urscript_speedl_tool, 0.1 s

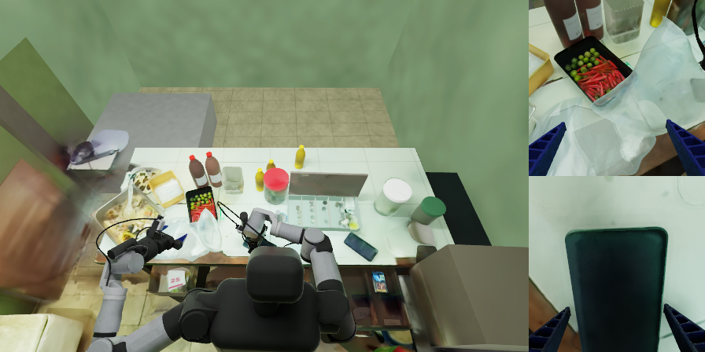R -60 1323 484, -6 100 3, 47 0 88, 94. L -418 1087 464, 34 59 73, 91 -3 -41, 103. Camera 1337, -2 82 57, 100 2 0

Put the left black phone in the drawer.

speedl(in_tool([0.000, -0.002, -0.003, 0.00, 0.00, 0.00]), a=5) # right
rq_move(90) # right
speedl(in_tool([0.000, 0.000, 0.000, 0.00, 0.00, 0.00]), a=5) # left
rq_move(0) # left
